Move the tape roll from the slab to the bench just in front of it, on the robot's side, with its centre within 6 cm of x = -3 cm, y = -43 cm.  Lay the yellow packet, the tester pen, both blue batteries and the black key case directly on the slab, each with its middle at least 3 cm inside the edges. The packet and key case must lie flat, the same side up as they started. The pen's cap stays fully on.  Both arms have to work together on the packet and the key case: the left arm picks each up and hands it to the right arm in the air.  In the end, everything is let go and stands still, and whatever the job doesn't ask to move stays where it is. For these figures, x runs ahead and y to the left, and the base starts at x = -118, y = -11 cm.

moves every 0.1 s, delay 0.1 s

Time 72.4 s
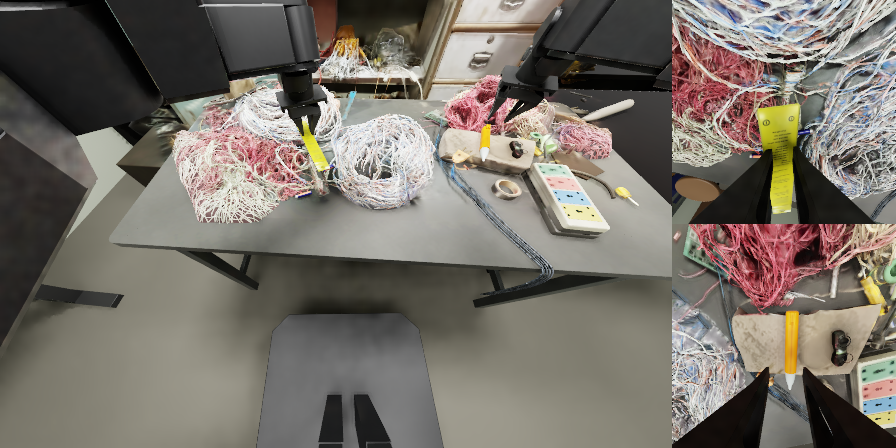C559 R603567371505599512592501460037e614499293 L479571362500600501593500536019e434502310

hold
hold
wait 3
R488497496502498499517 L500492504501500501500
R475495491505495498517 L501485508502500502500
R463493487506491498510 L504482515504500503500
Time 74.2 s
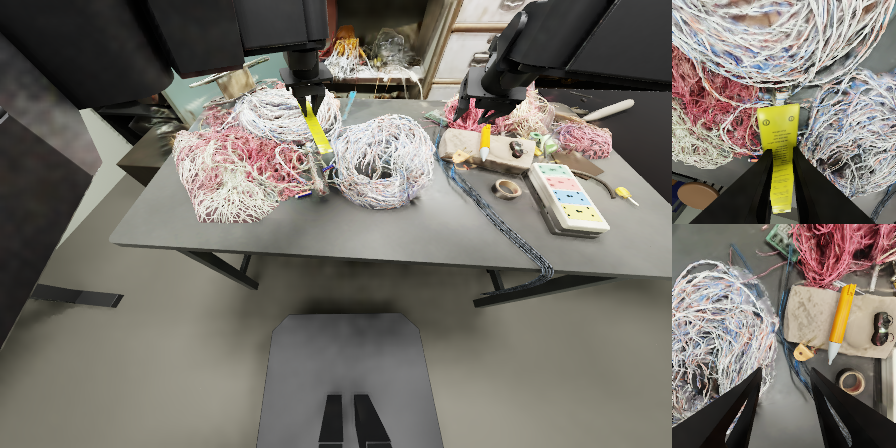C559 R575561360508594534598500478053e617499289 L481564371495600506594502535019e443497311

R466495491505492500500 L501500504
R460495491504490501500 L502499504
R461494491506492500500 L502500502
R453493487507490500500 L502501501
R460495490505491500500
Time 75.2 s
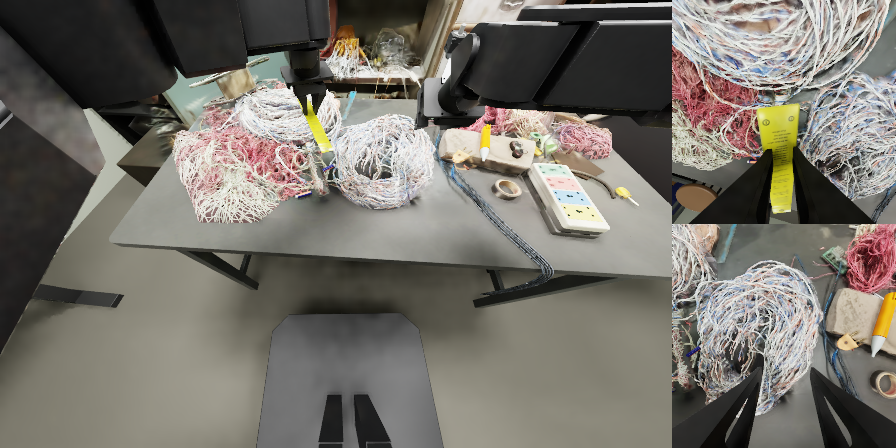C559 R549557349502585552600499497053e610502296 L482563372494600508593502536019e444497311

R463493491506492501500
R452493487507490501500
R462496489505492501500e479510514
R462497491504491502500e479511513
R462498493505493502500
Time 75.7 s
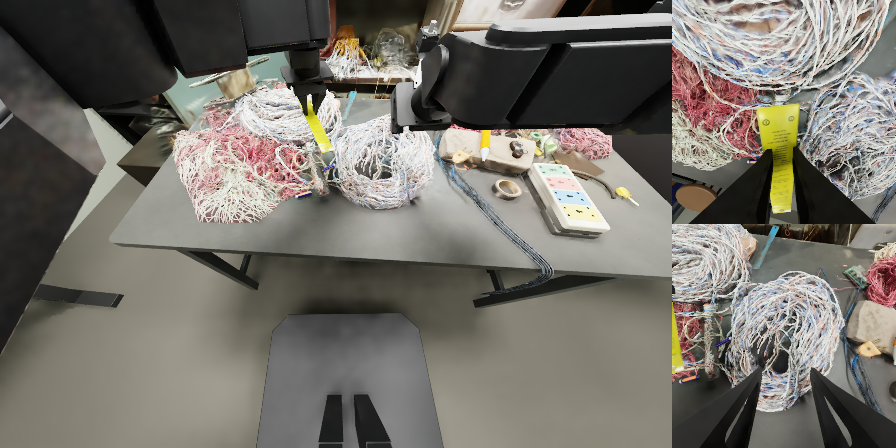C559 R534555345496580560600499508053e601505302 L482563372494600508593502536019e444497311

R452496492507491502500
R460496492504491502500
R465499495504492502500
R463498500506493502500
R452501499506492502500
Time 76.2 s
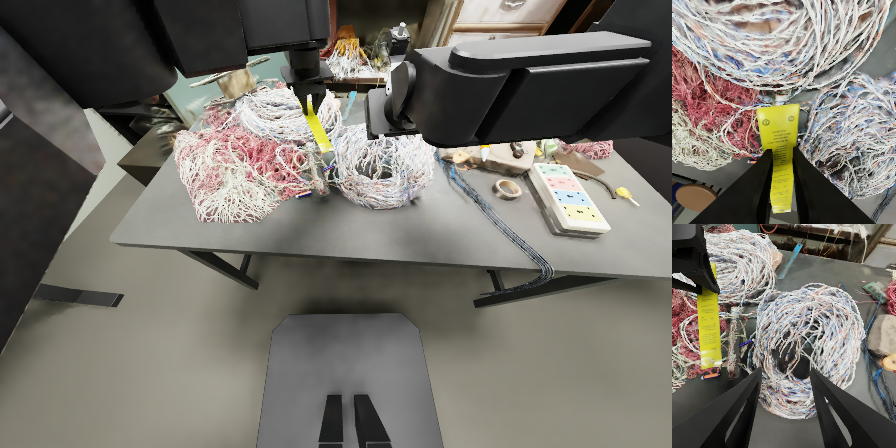C559 R522554343490574567599499516053e593508307 L482563372494600508593502536019e444497311

R463501499504494502500
R471503504503496501500
R473503510504496501500
R471504509504496501500
R473505506503497501500
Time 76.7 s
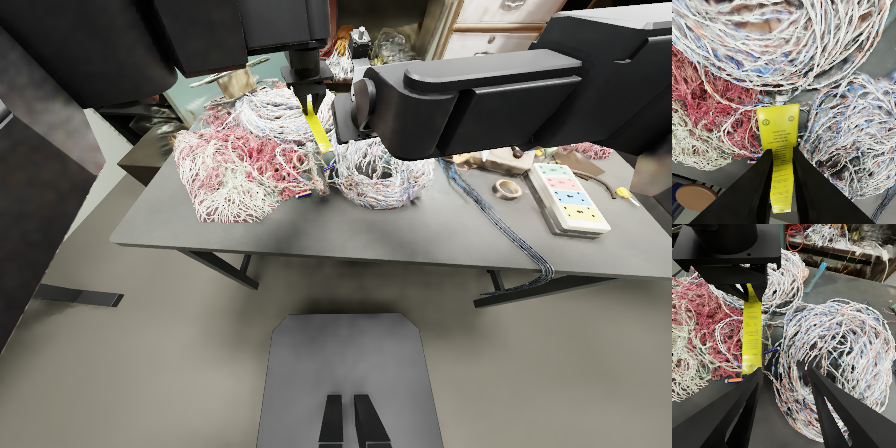C559 R505554343479567571596500528053e582511311 L482563372494600508593502536019e444497311

R479504505502497501500
R486502505
R488502505502500500500
R486502504502499500500
R484503502501498500500e488510503
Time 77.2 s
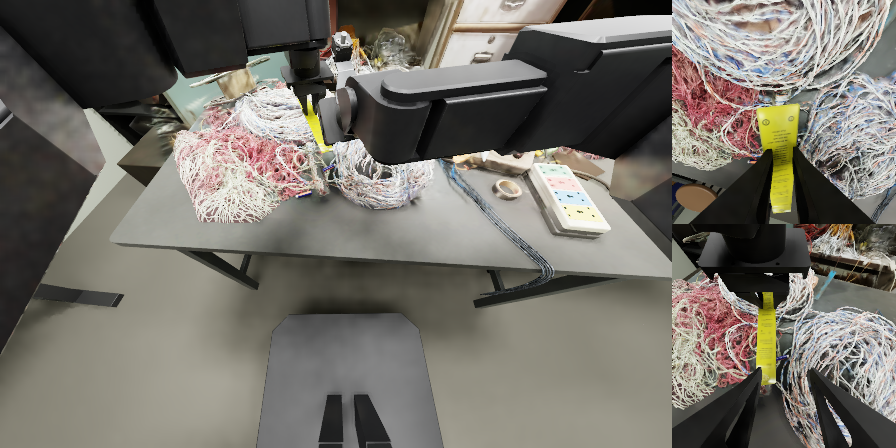C559 R498554345475564573595500532053e578514312 L482563372494600508593502536019e444497311

R486503503501498501500e490511502
R487506503
R486503503500499501500
R486500503
R490500501
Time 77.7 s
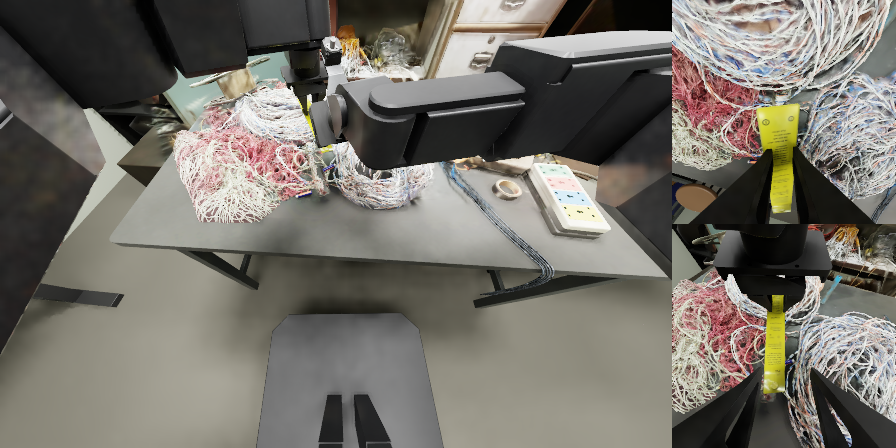C559 R495555346473562574594500535053e576516312 L482563372494600508593502536019e444497311

R493500501
R493500501
R493500501
R493500501
R495500501
R498499501
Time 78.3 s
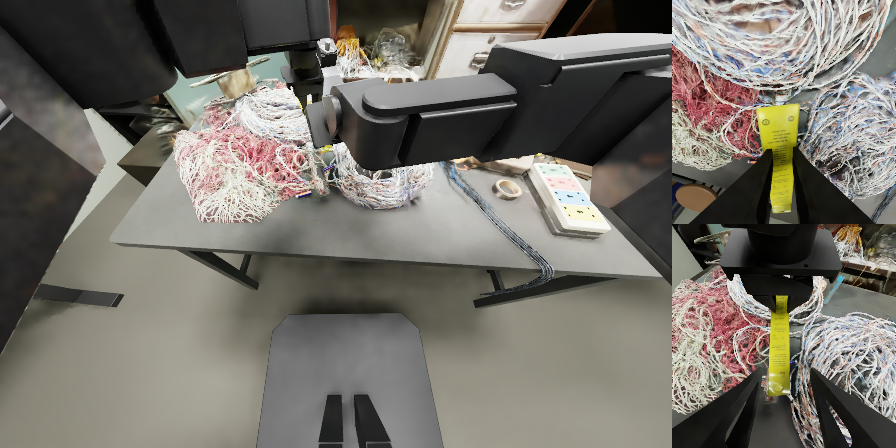C559 R493556346473562574594500535053e574517313 L482563372494600508593503536019e444497311

hold
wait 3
R495504504
R491509508
R490514510
R493513511
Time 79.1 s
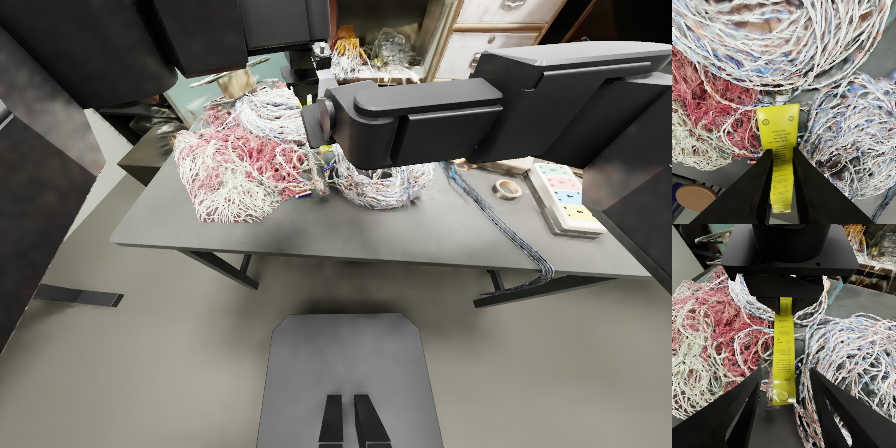C559 R490558348472562573594501535053e572519313 L482563372494600508593503536019e444497311

R496509510
R498506509
R498505508
R498505507
R498504506
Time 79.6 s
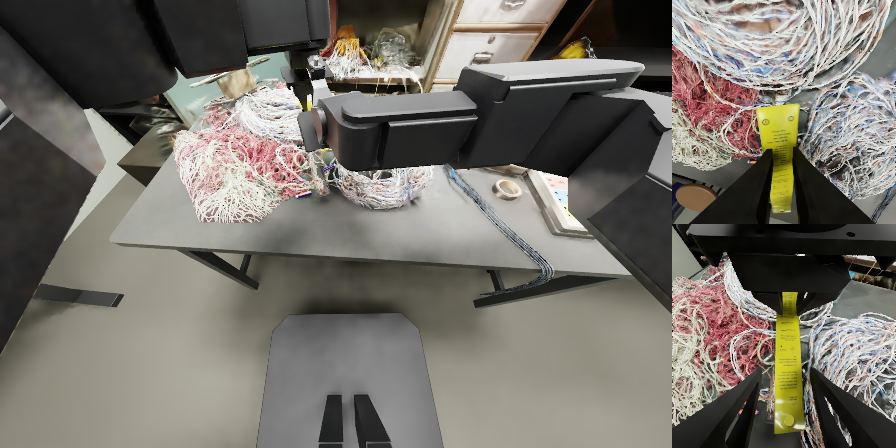C559 R488563352472563573594501535053e570522313 L482563372494600508593503536019e444497311

R498501504
R498501504
R498503505502500500500
R499504506e499509499
R500503503
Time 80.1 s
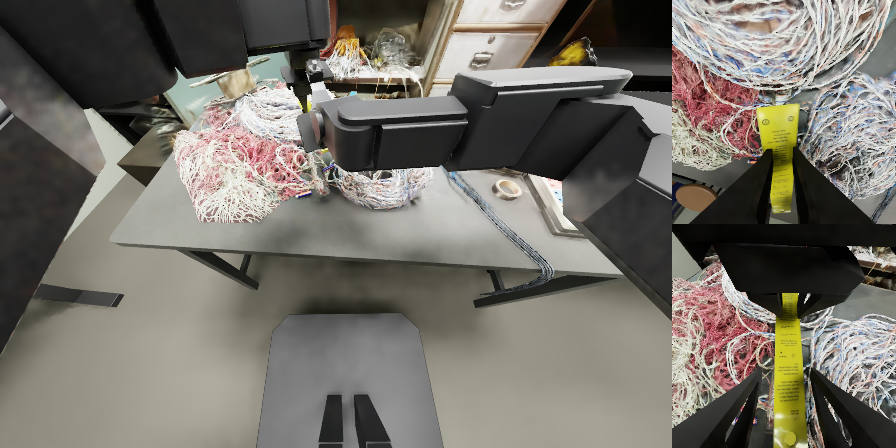C559 R487564354472562574594500535053e569524313 L482563372494600508593503536019e444497311

hold
R500499500500500500495
R500498500500500500495
R500498500500500500490
R500498500500500500490
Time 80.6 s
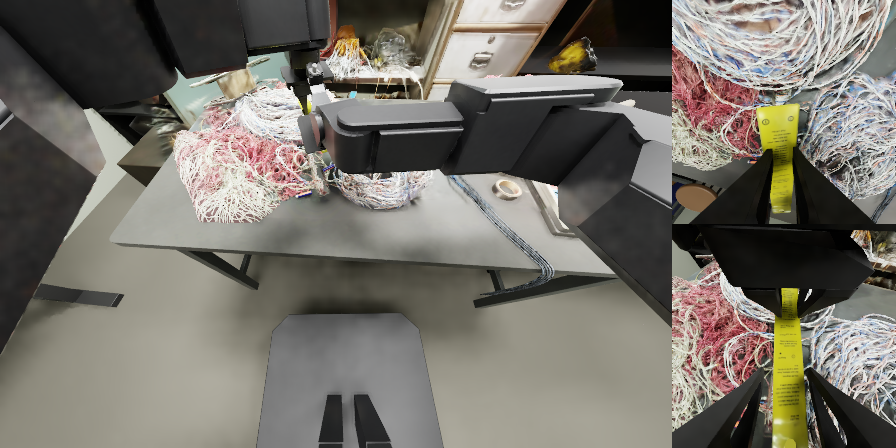C559 R487565354473562574594500535047e569526313 L482563372494600508593503536019e444497311

R500498500500500500490
R500499500500500500490
R500499500500500500490
R499499500500500500490
R498499498500499500490
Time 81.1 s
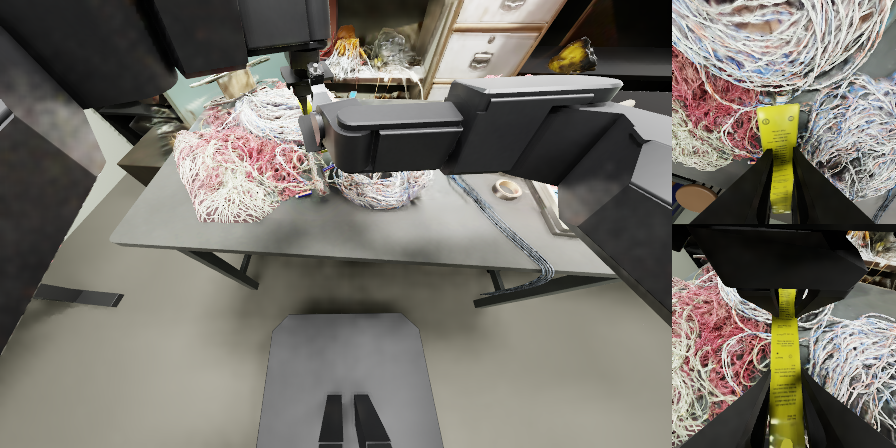C559 R487565355473562574594500534029e569526313 L481564372494599508593503536019e444497311

R498499498500499500495
R498499499500499500495
R499500499500500500495
R499500499500500500505
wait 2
L500499500500500500531
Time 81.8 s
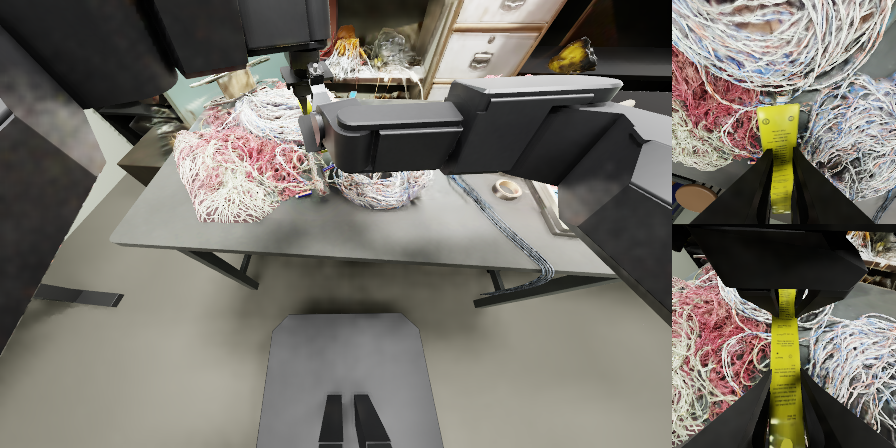C559 R487565355473562574594500534028e569526313 L481564372494599508593503536019e444497311

L500498500500500500531
L500499500500500500520
R505500502
R505500502
R505500502
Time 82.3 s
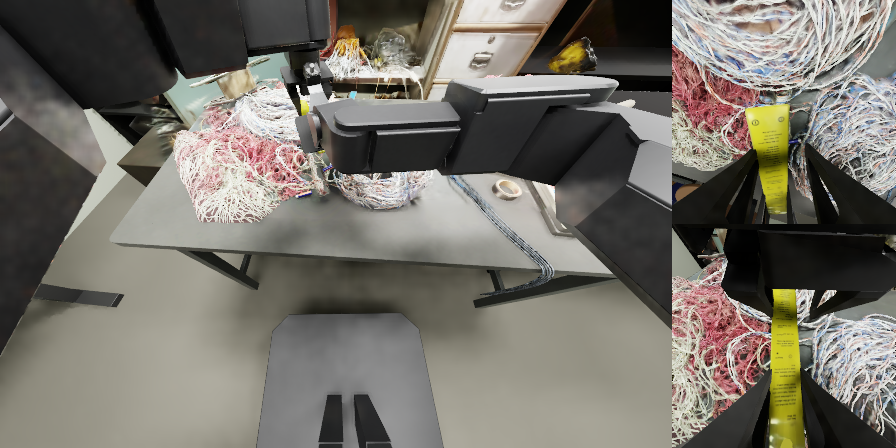C559 R486565354472562574594500535028e568526313 L481564372494599508593503536048e444496311

R503501501
L498487505
L495475509
L483467510
L475462508503499501500
L470467504
R509500497 L462480497502500501500
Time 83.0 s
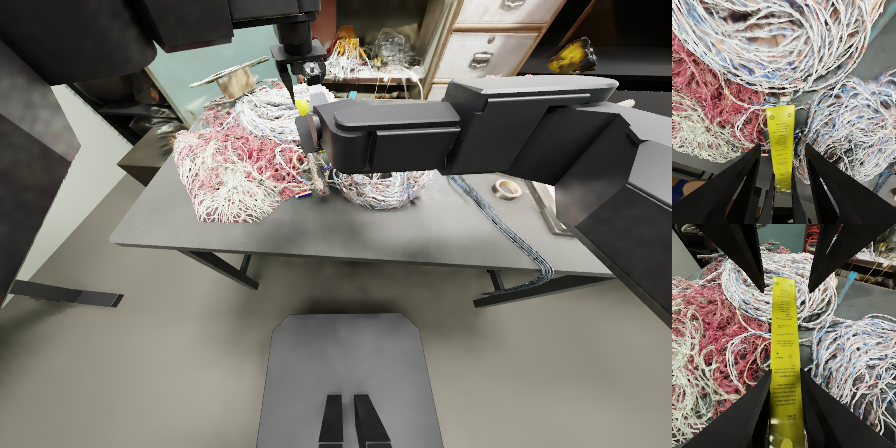C559 R486565354472562574594500535028e568526313 L479555373496600506594502535048e443491310

R516501492 L464489489502502501500
R522501489 L464493483502504501500e460486485
R514501491 L478493489502503501500e476487489
R519502493500500500500 L479492488501503501500
R529502494500502500500 L476496486502504501500
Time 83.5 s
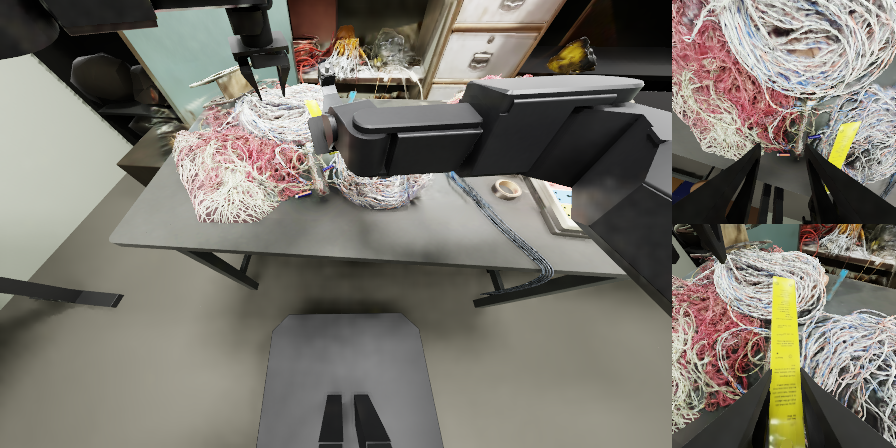C559 R492565352473562574594500534028e575526312 L461551370496600508594501535048e426486304

R542503496500504500500 L464497483502504501500
R529502497e526507491 L472494489
R524501497499503500500 L478494488502503501500
R527501497498505501500 L477496486502505501500
R537498500499506501500 L466497482501504501500
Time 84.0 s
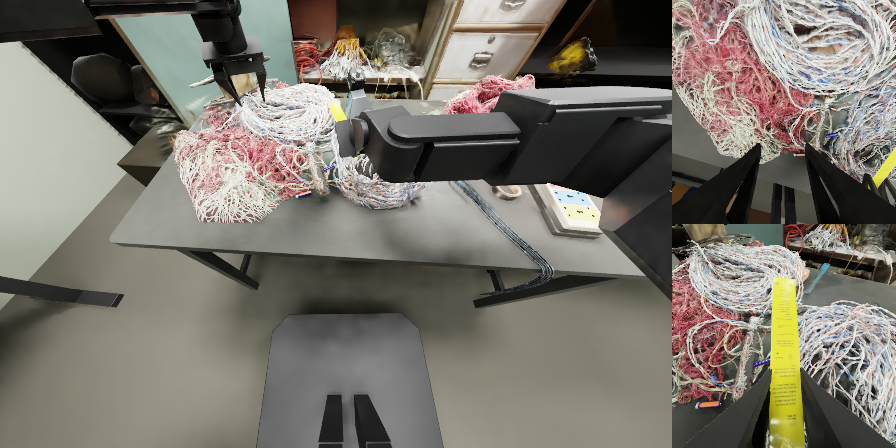C559 R507566352478562575596500528028e586527308 L449551364496599510595500530048e414485298

R531499501499505500500 L471496488
R528501499499505500500 L476496488502502501500
R528500498499505501500e520507489 L476496487503505501500
R537500499498507501500e527508485 L466497482502504500500
R531501500499506500500 L472497487
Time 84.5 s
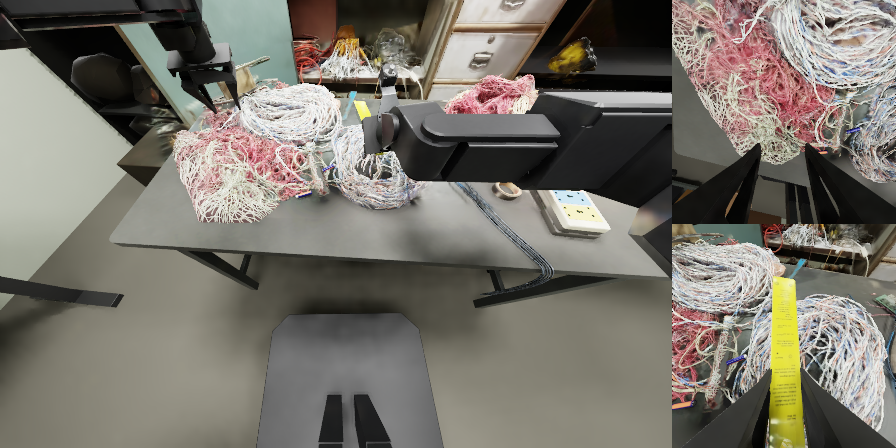C559 R523566353487564576598500518028e596527304 L436552358497599512597500526048e401485290

R526498500501505500500 L476497488502502501500
R528496500500505501500 L476497487502504501500
R539498501500507501500 L467497482502503500500
R531499501500506500500 L472497487
R526501499499505500500 L477497487501502501500
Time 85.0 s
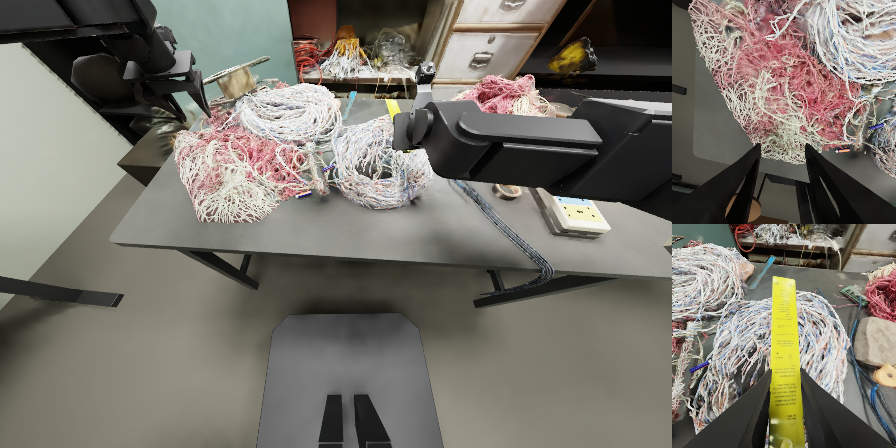C559 R538566354495564577600500507028e606528298 L423552352497599514597499523048e391486280

R528499499499505501500 L478497487502504501500
R538500500498507501500e524506479 L469497483502502500500
R531501499498506500500e519507483 L474498487
R528502501500506501500 L485497491
R531499503500506501500 L492496493
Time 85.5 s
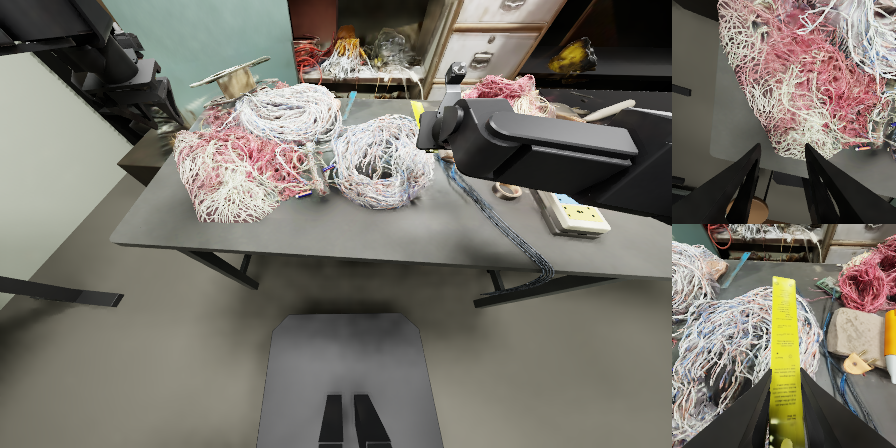C559 R552567354502566575600500498028e615529291 L409553346498599516598499522049e382487270

R544499503499509500500 L488496492
R534500502499507500500 L488497493
R530502503499507500500 L494497495
R533504502498507500500 L500496498
R544503503498509500500 L501496499
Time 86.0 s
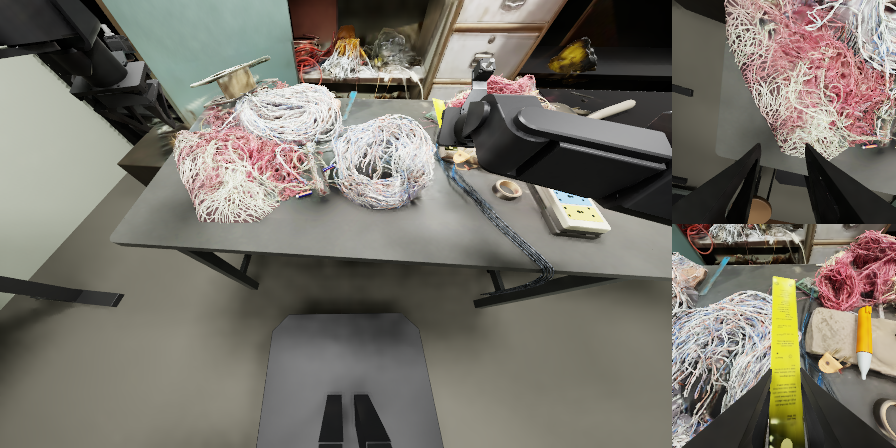C559 R566566355508566574599500489028e622529284 L406553344498599516598499521049e380488267

R537501503499508500500 L501496498
R534501503499508500500e511504484 L501496498
R534502503499507501500e511505484 L500497499
R545503503499510500500 L499499499
R538502501499508500500
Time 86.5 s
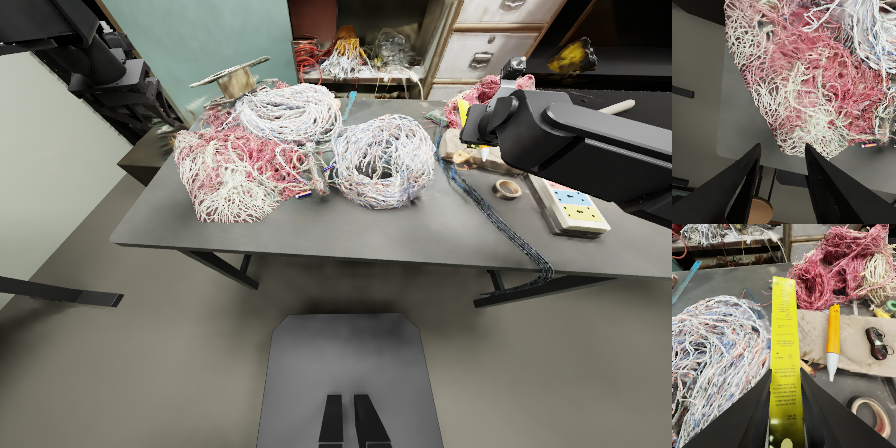C559 R581567356515567572598501479028e628530277 L406552344497599517598499520049e380487266

R534500503499507500500
R535503502498508501500
R546502502499510500500
R536501501499508500500
R534508500498506500500
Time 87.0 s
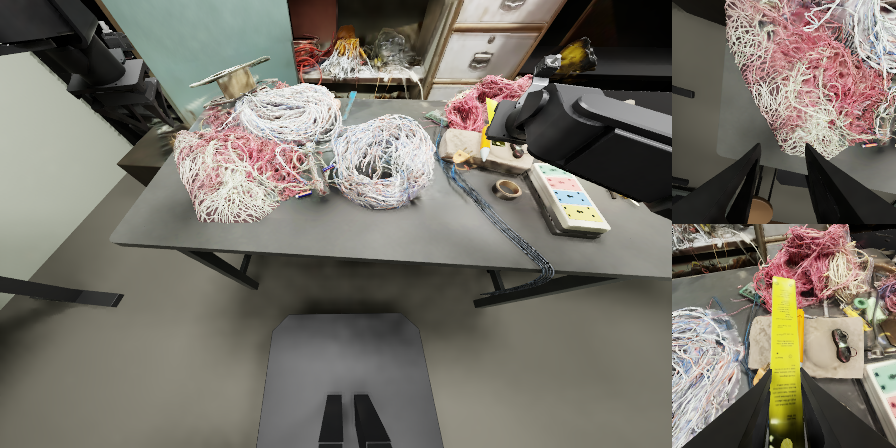C559 R597567357523568569595500468028e632528271 L406552344497599517598499520049e380487266

R531512502499505501500
R537515500499507500500e506509486
R532512499498506500500e505507488
R520512500499504500500
R513512501
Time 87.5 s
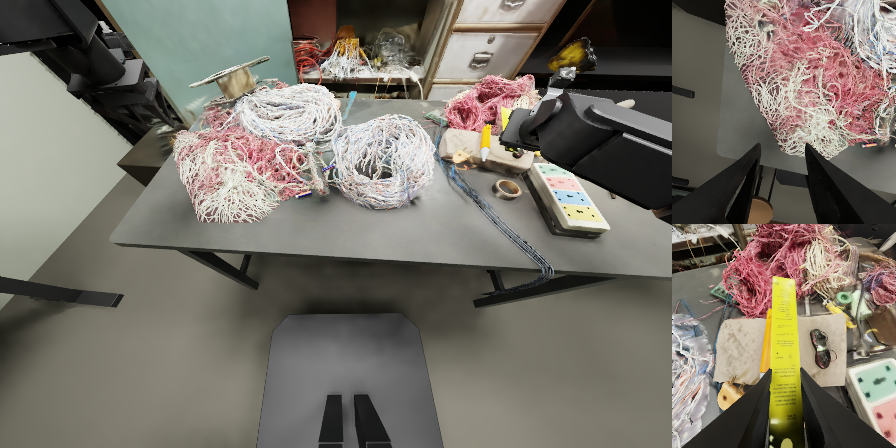C559 R608572358526570567593501463028e634531266 L406552344497599517598499520049e380487266

R510514499
R508514499
R505511500
R504507500
R502507500
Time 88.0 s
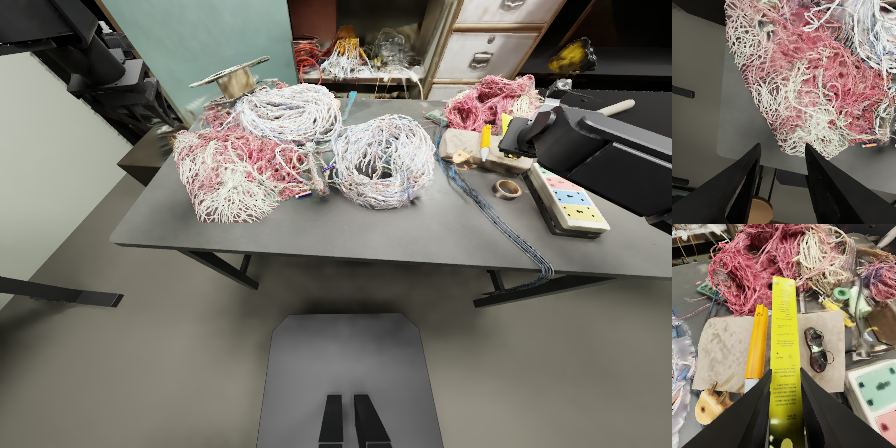C559 R612577358528569567592500461028e635533265 L406552344497599517598499520049e380487266

R502508500
R502511500
R502510500
R502506500
R500503501
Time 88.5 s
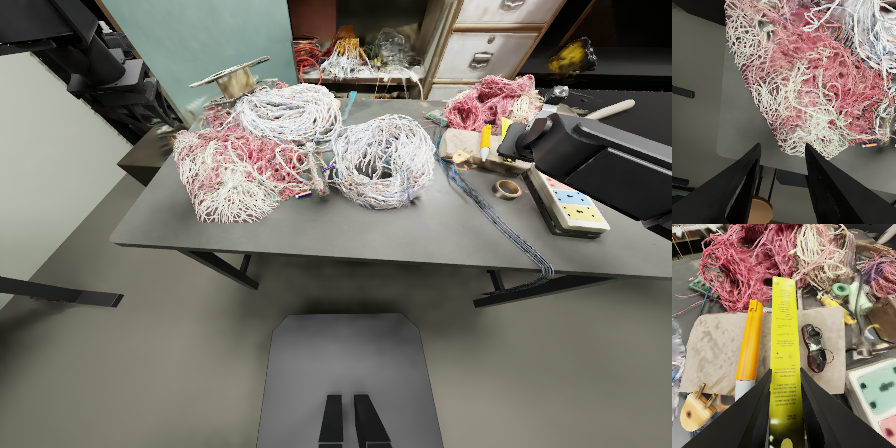C559 R613579358529569566592499461028e635534264 L406552344497599517598499520049e380487266

R499502501500500501520
R500502501500500501520
R499502500500500500513
hold
R498501501
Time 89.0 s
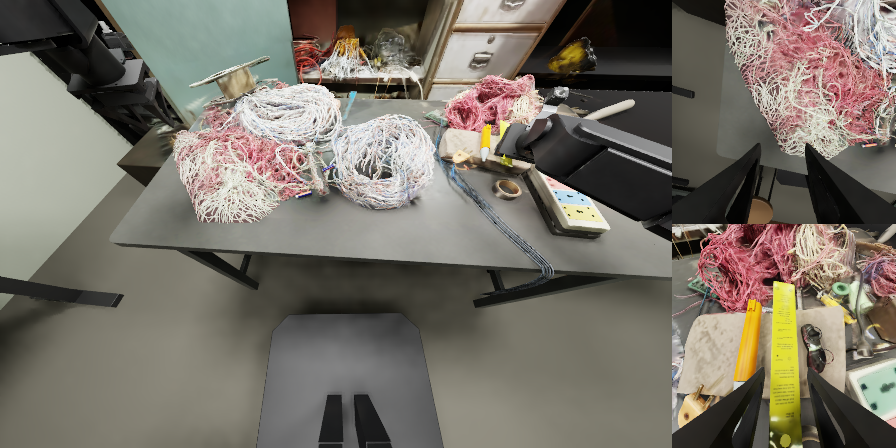C559 R613580358528569566592500461047e635534264 L406552344497599517598499520049e380487266

R498501501
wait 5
R500493499
R501485499
R500467500
R500451501
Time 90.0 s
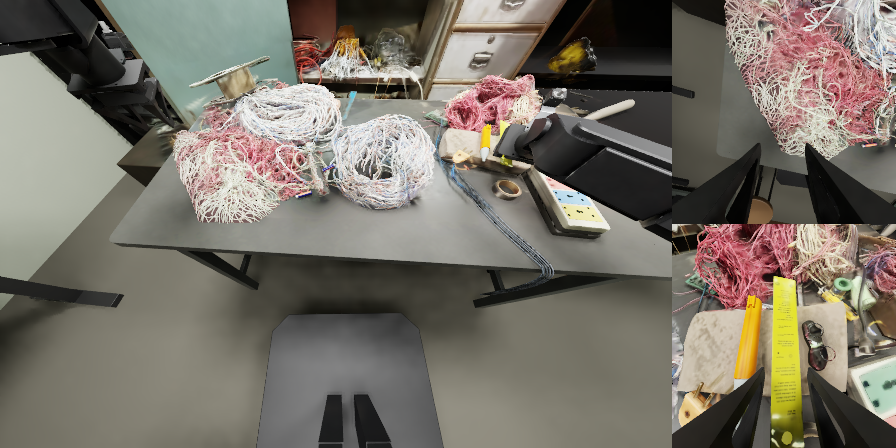C559 R613579357528571564592500460047e635534264 L406552344497599517598499520049e380487266

R484456499503495499495
R474473493501492499495
R465487490498490500490
R462491491498485500490
R462489494499481500490
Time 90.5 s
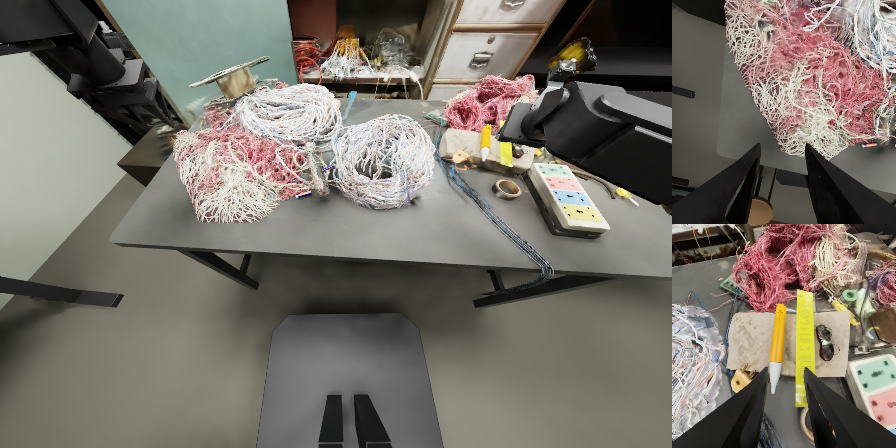C559 R602568356521573565595500469036e635528267 L406552344497599517598499520049e380487266

R475493493499487500492e502500497
R475496492498487500495e501502498
R469495492498483500500
R478495493499489500500
R476495493499488500500
